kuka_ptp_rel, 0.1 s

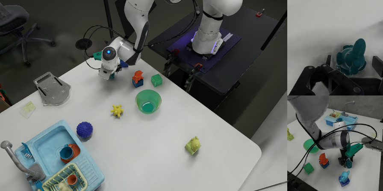R joints -23 54 -6 -101 -42 149 -53, 512 -344 22, -18 -38 -91, -91 42 1, 81. Camera 948 384 989, -40 -39 -83, -70 71 0

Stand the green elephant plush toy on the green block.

PTP_REL {A1 0.06, A2 -0.04, A3 -0.02, A4 -0.03, A5 -0.22, A6 -0.05, A7 0.06}
GRIP(39.8)
